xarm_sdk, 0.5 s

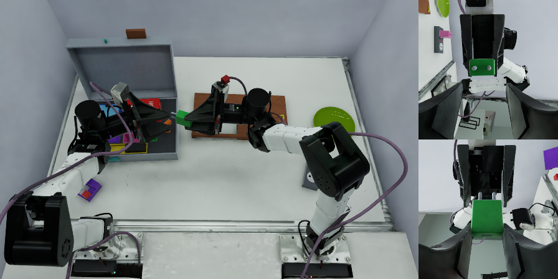R 285 63 276, 5 100 6, -5 6 -100, 36. L 281 131 284, 45 -89 -6, 4 -4 100, 56. Camera -166 6 976, 49 0 -87, 1 -100 0
right.set_servo_cartesian([285.1, 63.0, 276.0, -86.6, 3.2, -2.4])
right.set_gripper_position(347)
left.set_servo_cartesian([280.7, 130.6, 283.6, 93.2, 0.9, 27.0])
left.set_gripper_position(543)

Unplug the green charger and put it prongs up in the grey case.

right.set_gripper_position(227)
left.set_servo_cartesian([291.1, 108.2, 280.4, 93.7, 1.1, 26.7])
